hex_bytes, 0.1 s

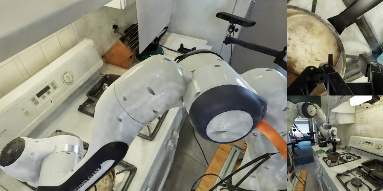R -258 728 228, 13 99 7, -87 14 -47, 50. Camera 783, 0 71 70, 100 0 0

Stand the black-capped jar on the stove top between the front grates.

8007FE7F68008008006FA
